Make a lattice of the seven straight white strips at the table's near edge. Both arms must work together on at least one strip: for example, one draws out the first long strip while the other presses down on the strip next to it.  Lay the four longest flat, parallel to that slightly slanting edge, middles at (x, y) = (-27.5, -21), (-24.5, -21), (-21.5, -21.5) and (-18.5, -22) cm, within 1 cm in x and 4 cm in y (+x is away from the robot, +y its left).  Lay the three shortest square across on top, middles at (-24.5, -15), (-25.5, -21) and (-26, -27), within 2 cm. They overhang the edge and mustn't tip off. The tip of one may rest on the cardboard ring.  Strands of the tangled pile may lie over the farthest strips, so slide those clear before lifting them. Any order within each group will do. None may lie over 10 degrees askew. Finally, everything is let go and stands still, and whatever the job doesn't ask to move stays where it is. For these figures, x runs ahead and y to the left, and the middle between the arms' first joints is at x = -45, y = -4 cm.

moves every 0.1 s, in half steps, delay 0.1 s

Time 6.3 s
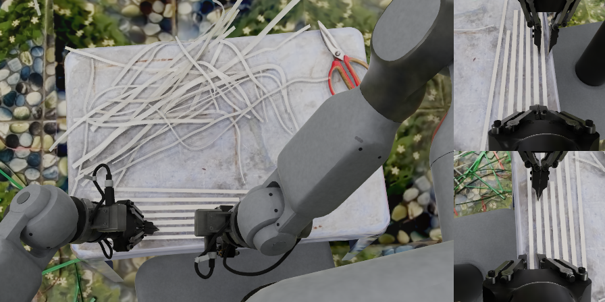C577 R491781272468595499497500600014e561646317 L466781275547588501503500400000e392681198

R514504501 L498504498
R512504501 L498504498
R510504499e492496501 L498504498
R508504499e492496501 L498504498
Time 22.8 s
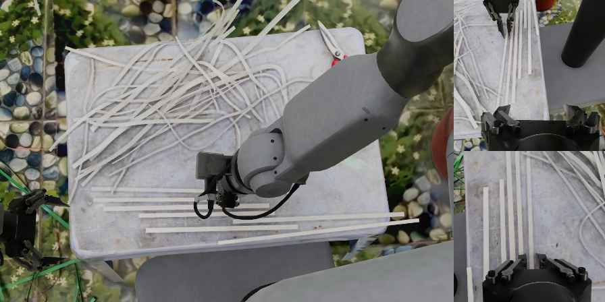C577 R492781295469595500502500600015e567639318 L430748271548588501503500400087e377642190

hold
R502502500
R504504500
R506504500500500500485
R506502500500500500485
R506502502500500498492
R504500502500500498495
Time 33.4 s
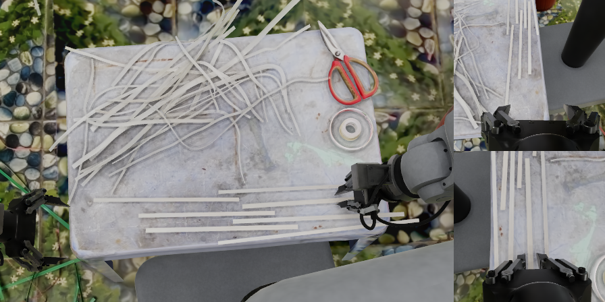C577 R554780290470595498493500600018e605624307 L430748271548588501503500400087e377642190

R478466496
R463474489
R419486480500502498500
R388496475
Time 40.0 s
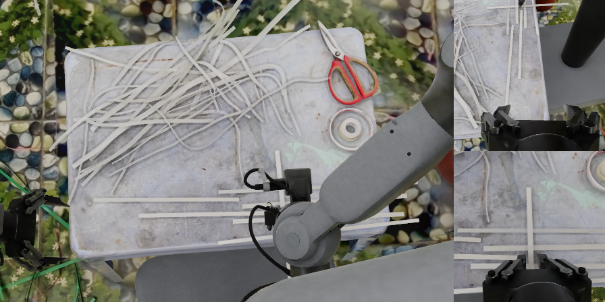C577 R528780284498597524600500508017e583652313 L431748271548588501503500400087e377642190

hold
hold
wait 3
R500486500
R500474500
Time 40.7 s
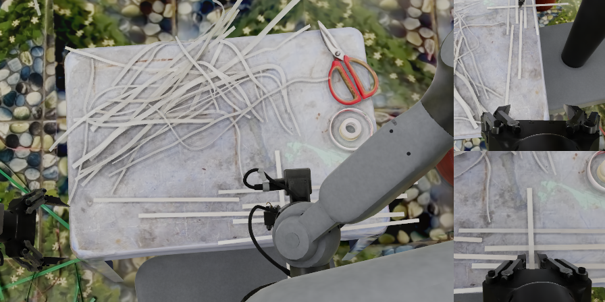C577 R527779284498597524600500508017e583651313 L431748271548588501503500400087e377642190

R494472502502488500500
R488478501502478500500
R478488500502458500500e458458519
R470496502502442500500e444450522
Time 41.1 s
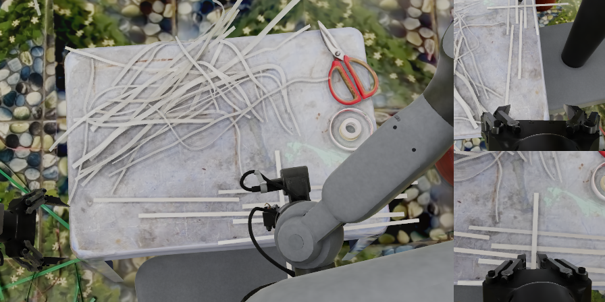C577 R525774284495597525598500520017e580646315 L431748271548588501503500400087e377642190

R463498505504430500500
R461500507504424500500
R455500507504422502500
R449502508504424502500
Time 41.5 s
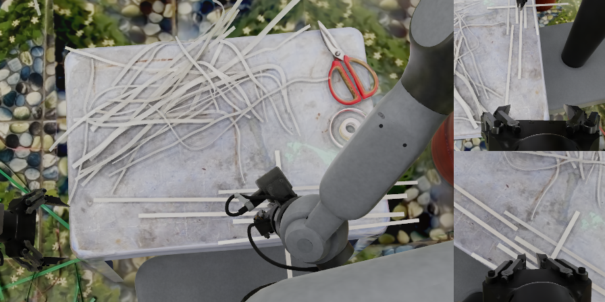C577 R517774284481596520575501566017e568637318 L431748271548588501503500400087e377642190

R432504503504424500500
R412504501504422502500e458486501
R404504500504428504500e478502498
R408508501504438504500
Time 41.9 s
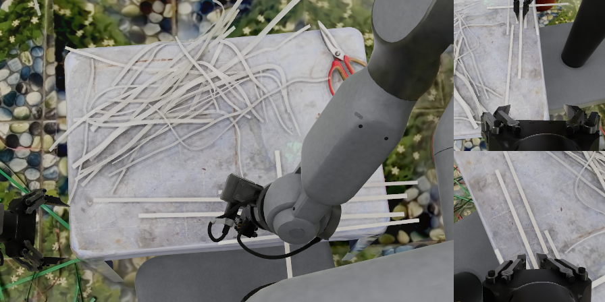C577 R501775283471596507528501596017e556630319 L431748271548588501503500400087e377642190

R430510498502456502500
R453512506502472500500e502524500
R479520508502486500500e536544501
R490526503
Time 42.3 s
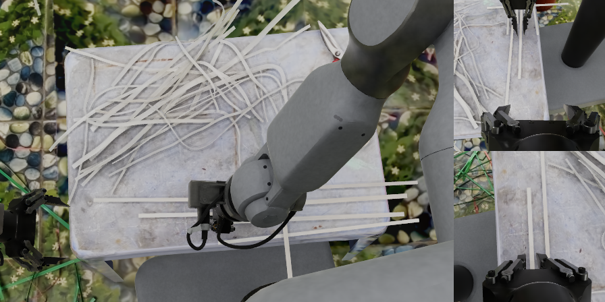C577 R489777283469595500499500600017e552632319 L431748271548588501503500400087e377642190

R500518500
R498506502e508510499
Re510506501
hold
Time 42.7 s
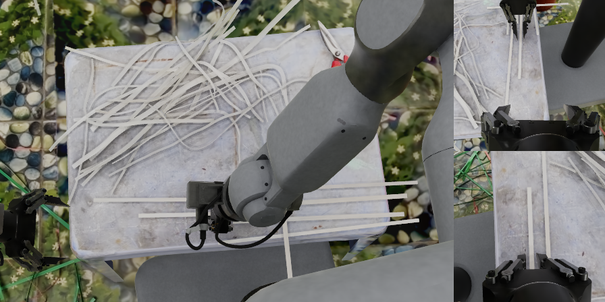C577 R488779283469595499498500600017e555636318 L431748271548588501503500400087e377642190

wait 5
R500504500
R500508502
R500510502
R500510500e522522498
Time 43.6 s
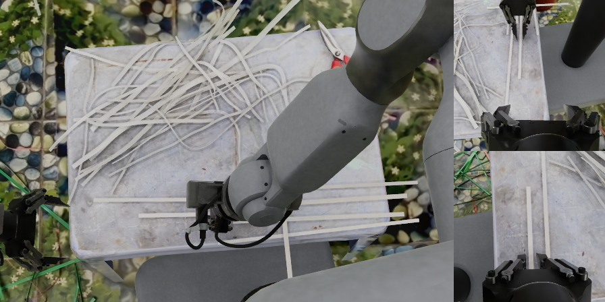C577 R488780283469595500498500600017e556638318 L431748271548588501503500400087e377642190

R500506498e522520500
hold
hold
hold
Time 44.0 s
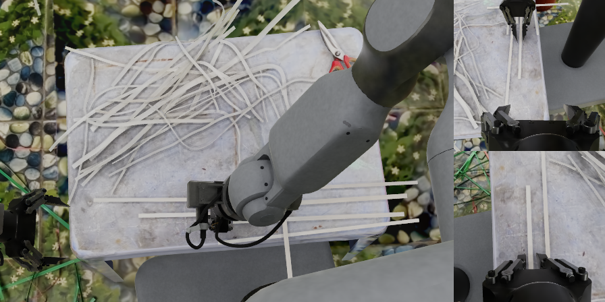C577 R488781283469595499498500600017e558640318 L431748271548588501503500400087e377642190

R502502498
R504504498
R504502498500500500483
R504502498500500500483
R504502502500500500491
R502500502500500500494
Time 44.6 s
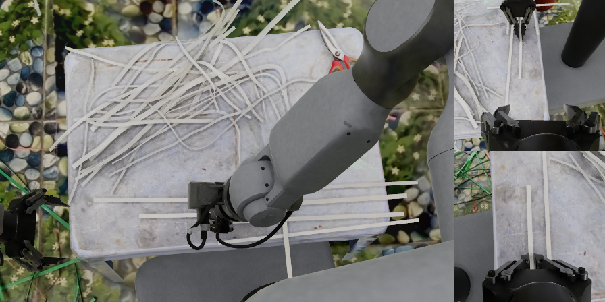C577 R488781283469595499498500600007e558640318 L431748271548588501503500400087e377642190

R502500502500500500494
R502500502500500500494
R502486500
R504472500
R520466498e538480503
R538468497e552480500
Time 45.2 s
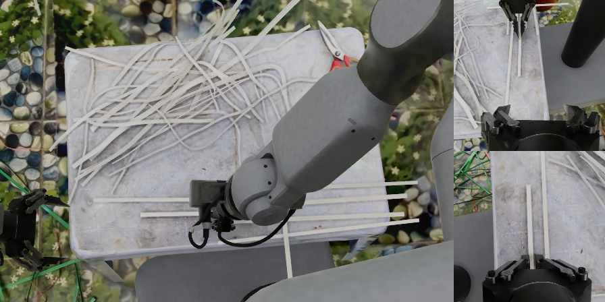C577 R490778283469595499498500600007e561638318 L431748271548588501503500400087e377642190

R580480500500518500494
R610488505500532500494
R635496499496542500494
R635496499498546500494
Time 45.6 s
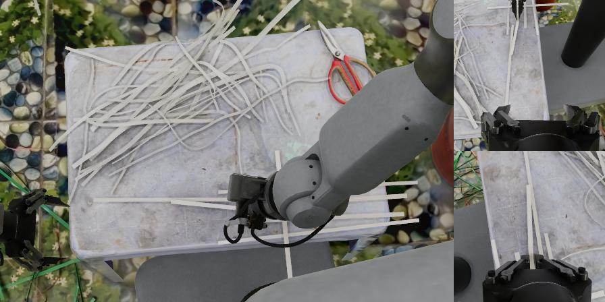C577 R508775286469595505514499599007e578636317 L431748271548588501503500400087e377642190

R636496501498550500494
R633498496498550500494
R613498495498560500494
R589498489500570502494
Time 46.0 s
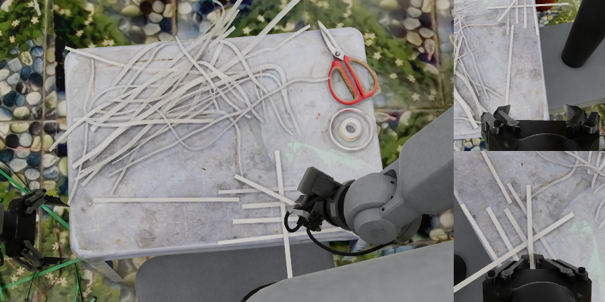C577 R536775287473595516549499587007e603635308 L431748271548588501503500400087e377642190

R566498481498576502494e551530462
R552498476498578502494e526536476
R540496479500576502494
R542498475498574502494
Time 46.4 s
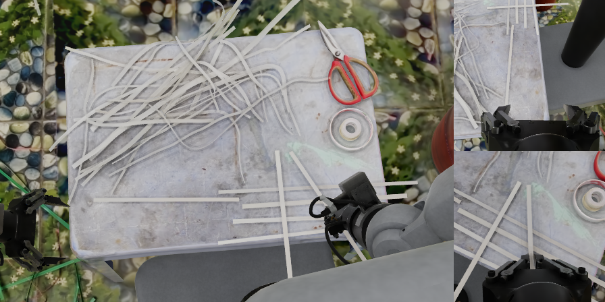C577 R551775284485595528588499548007e614640300 L431748271548588501503500400087e377642190

R529500482498558502494e500528494
R519502485500544502494e483518509
R506512494500522500494
R502522494498510500494
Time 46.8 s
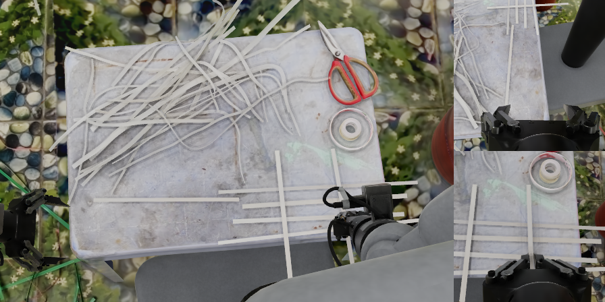C577 R557776281497595531599500511007e615646298 L431748271548588501503500400087e377642190

R498520502
R498516502e473506518
R496508502500500500514e472500522
R496502506502498500510
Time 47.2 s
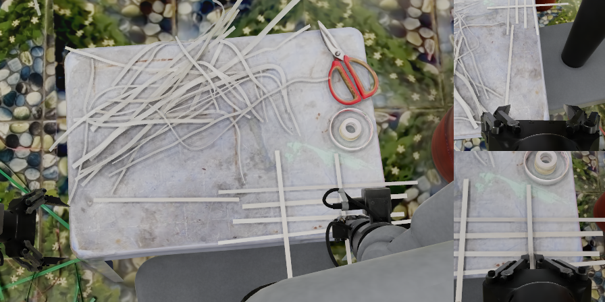C577 R557779280498595531600500508007e612648300 L431748271548588501503500400087e377642190

R496500502502500500508
hold
R496500500
R496498502
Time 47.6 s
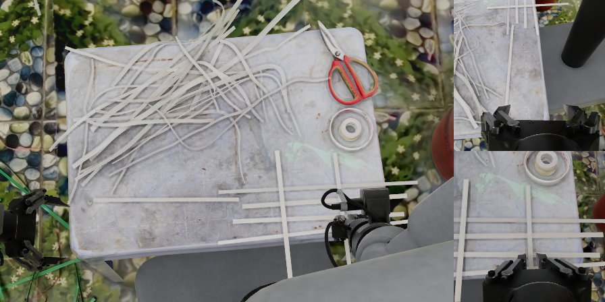C577 R557780280498595531600499508016e610648301 L431748271548588501503500400087e377642190

hold
R496484502
R496470500500498502500
R486470503498486502500
R475480506496476500500
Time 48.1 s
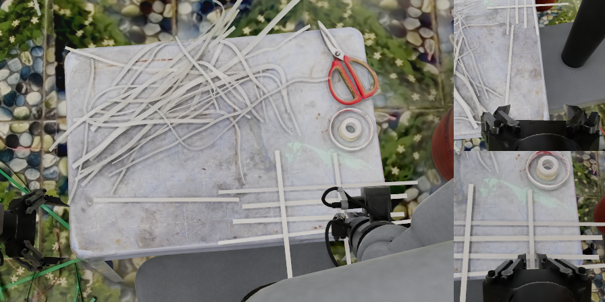C577 R556776281497595531599500510016e610646302 L431748271548588501503500400087e377642190

R446488518498456500500
R428496522496440500500e426460552
R417498530496428498500e407450557
R415498537498422496500
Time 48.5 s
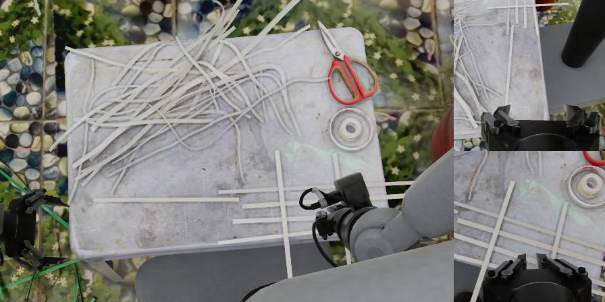C577 R547774283488596526593501538016e604640307 L431748271548588501503500400087e377642190

R401500534498422496500
R391502534498424496500
R372500526500434498500
R364502519502444496500
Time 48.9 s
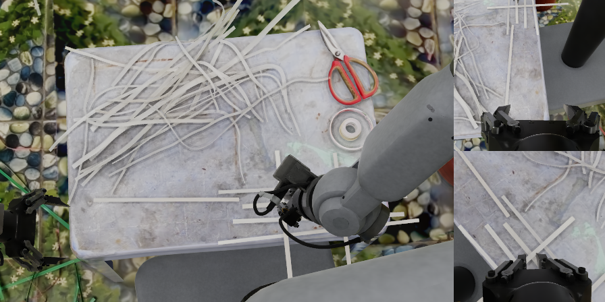C577 R524774289479597512553501585016e579630317 L431748271548588501503500400087e377642190

R359504507500450498500
R357502509500452498500e416520501
R369502510502456498500e436530497
R373504506500462500500
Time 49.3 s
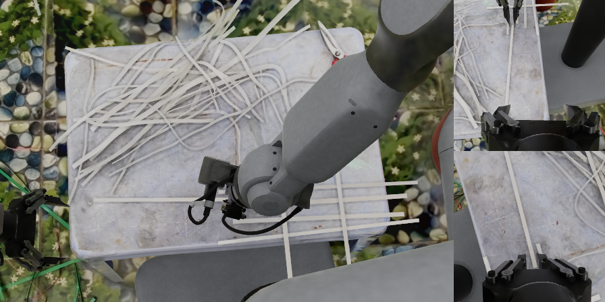C577 R496775290478598504518500598016e558630319 L431748271548588501503500400087e377642190

R411510503500472498500
R439512509502482498500e464524493
R476520504500492498500e494534498
R488524501
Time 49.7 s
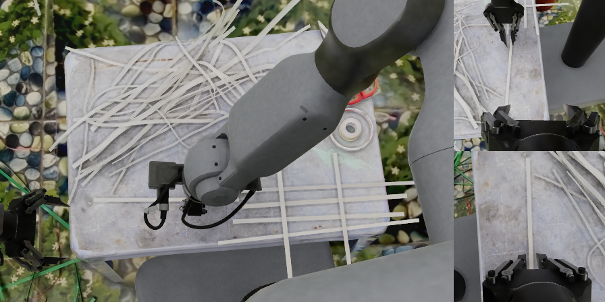C577 R480776290479598500500500600016e547634318 L431748271548588501503500400087e377642190

R500518502
R500508500
hold
hold
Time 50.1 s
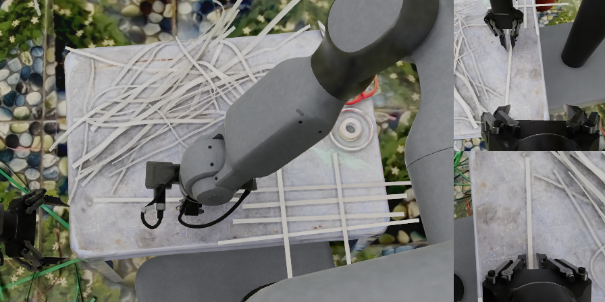C577 R478779291479598499500500600016e547638317 L431748271548588501503500400087e377642190

hold
R500506498
R502510498
R502510500
R500508500
R498506500
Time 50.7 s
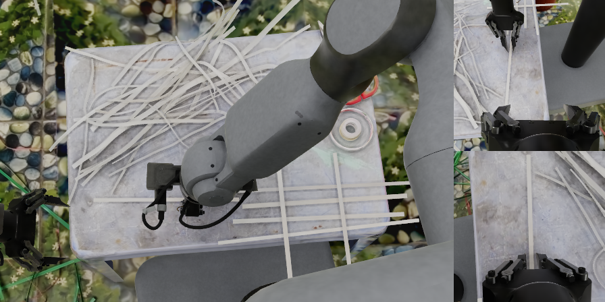C577 R479781290479598499500501600016e547639317 L431748271548588501503500400087e377642190

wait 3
R502502500
R504504500
R504504500500500500484
R504504500500500500484
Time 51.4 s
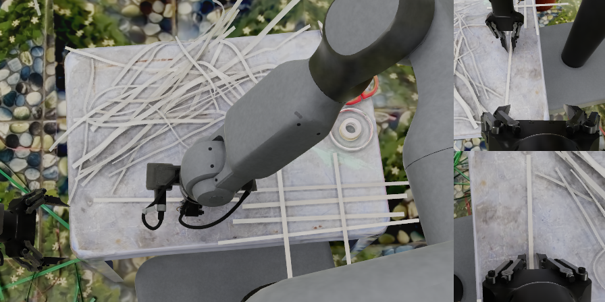C577 R478781290479598499499501600013e547639317 L431748271548588501503500400087e377642190

R504502502502500500491
R504502502502500500495
R502502500500500500495
R502502500500500500495
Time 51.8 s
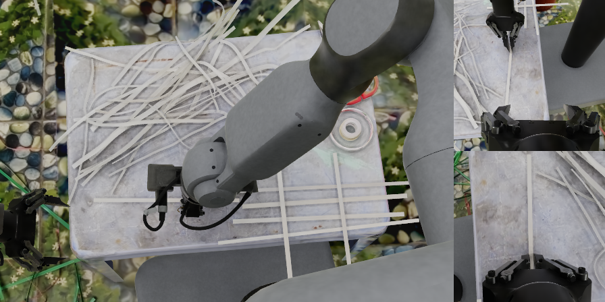C577 R479781290479598500499500600006e547639317 L431748271548588501503500400087e377642190

R500500494500494498495
R499500488500488498495
R501484488500488498495
R505468492500494500495
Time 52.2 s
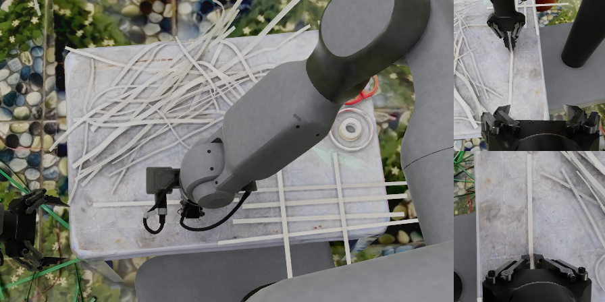C577 R479781289480598499495500600006e546638317 L431748271548588501503500400087e377642190

R525464490e536478507
R547470486500502500495e552484508
R588484481498522500495
R614490483500538500495
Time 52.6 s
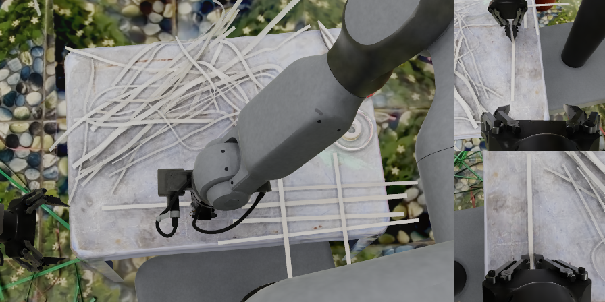C577 R486776288479598500497499600006e554635318 L431748271548588501503500400087e377642190

R638498477498546498495
R635496470496548500495
R633498472496556500495
R627498468498560500495
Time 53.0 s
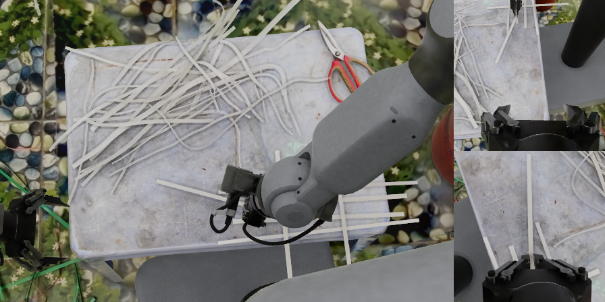C577 R509775287480598506525499597006e574636318 L431748271548588501503500400087e377642190

R599498460498566502495e582520472
R580498454496572502495e556528474
R558496452498576500495
R552498450498578500495
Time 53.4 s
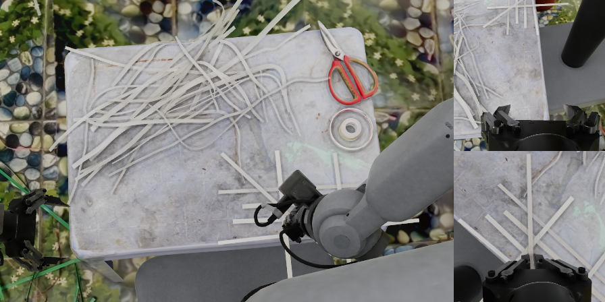C577 R532775280486598516573499568006e594642311 L431748271548588501503500400087e377642190

R540498447496574502495
R542498455498572500495e511538485
R529500466498554500495e484520503
R520502473498536500495
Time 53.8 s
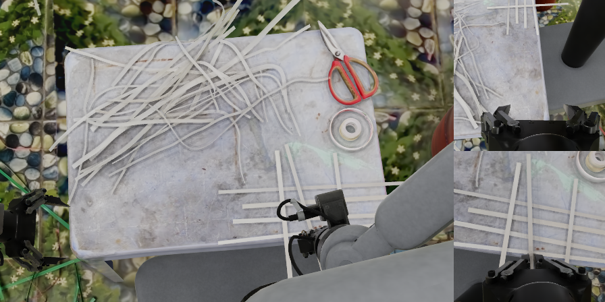C577 R542775271496598520598500522006e600652306 L431748271548588501503500400087e377642190

R511512487500520502495
R503520490500508502495
R502520498
R500514500
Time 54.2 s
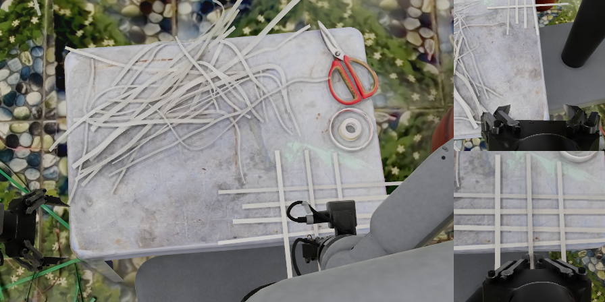C577 R544778269498598520600501509006e596654308 L431748271548588501503500400087e377642190

R500508500500500498514
R500504500500500500512
R500500500500500500509
hold
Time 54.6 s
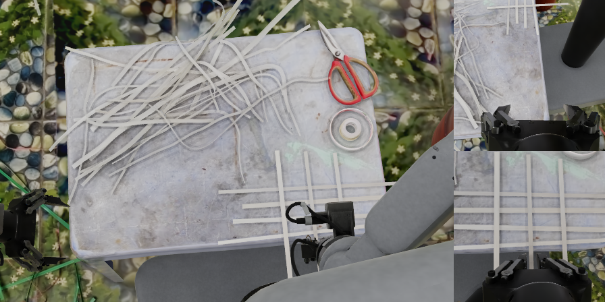C577 R544780268498598520600500509016e594654309 L431748271548588501503500400087e377642190

hold
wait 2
R498484502
R498472500
R506444506502500500540
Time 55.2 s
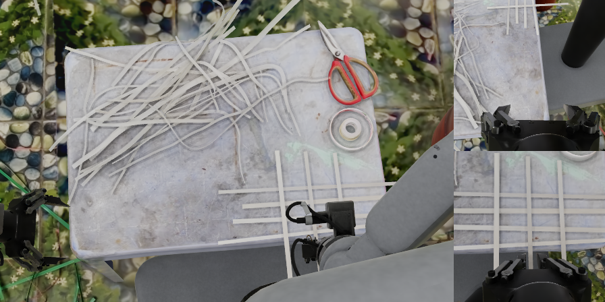C577 R544778269498598521600500509017e595652309 L431748271548588501503500400087e377642190

R515424513504498500540
R534426533508494503540
R551438546512490503540e587420467
R575444566518488501530e617410437
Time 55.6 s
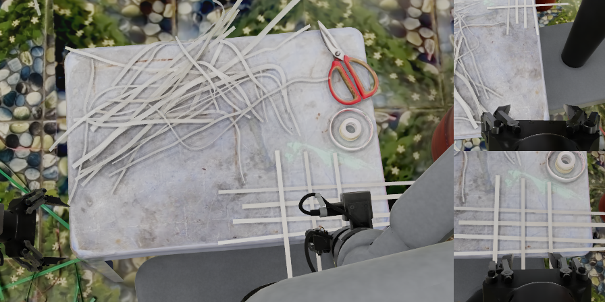C577 R548765274496597525599501512064e602640307 L431748271548588501503500400087e377642190

R586444575520486502517
R590446581522486504505
R590444583522486504500e609386368
R586450577520488504500e571392389
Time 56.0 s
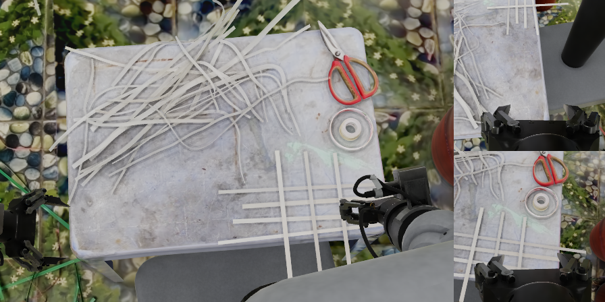C577 R565754290490592538597501524087e623619292 L431748271548588501503500400087e377642190

R576454574520490504500
R558468555514494501500
R539480535508496501500
R517492513
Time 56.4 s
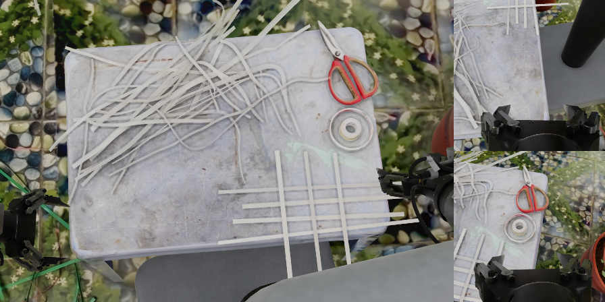C577 R577746302485587547595501530087e629601280 L431748271548588501503500400087e377642190

R510498505e505496492
Re507502492
hold
hold
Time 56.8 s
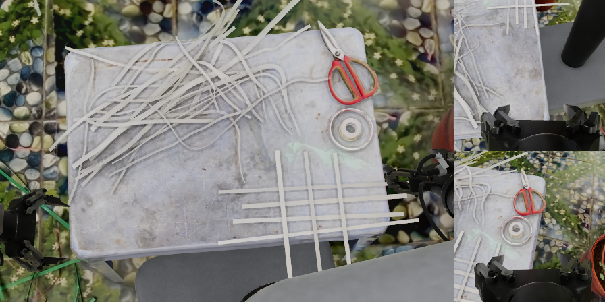C577 R579745303484586548595500530087e628599279 L431748271548588501503500400087e377642190

hold
hold
hold
hold
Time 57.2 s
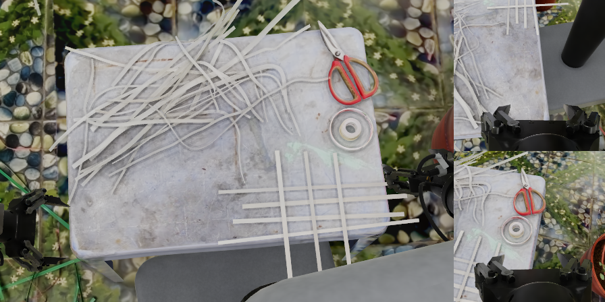C577 R579745303484586548595500530087e628599279 L431748271548588501503500400087e377642190

hold
hold
hold
hold
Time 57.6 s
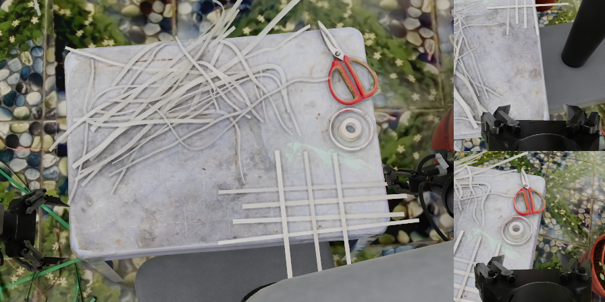C577 R579745303484586548595500530087e628599279 L431748271548588501503500400087e377642190

hold
hold
hold
hold
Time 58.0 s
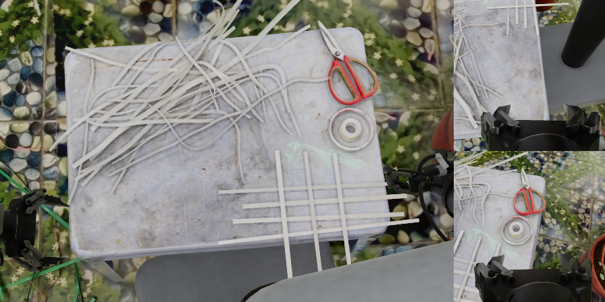C577 R579745303484586548595500530087e628599279 L431748271548588501503500400087e377642190

done
